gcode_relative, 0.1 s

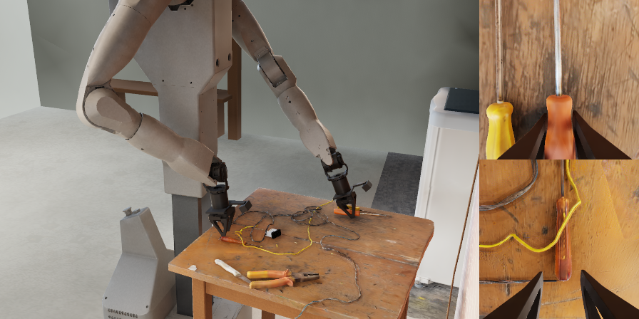R 220 -230 40, 17 -1 -99, -6 -100 0, 37. L 606 82 17, 42 -8 -91, -4 -100 7, 25. Base. Camera 777 -1748 886, -30 89 -34, 95 32 0

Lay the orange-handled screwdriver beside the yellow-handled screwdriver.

T1 G91 G1 X1.4 Y-0.5 Z-2.8 A0.0 B0.0 C0.0 S39.0
T2 G91 G1 X0.0 Y0.0 Z0.0 A0.0 B0.0 C0.0 S0.0
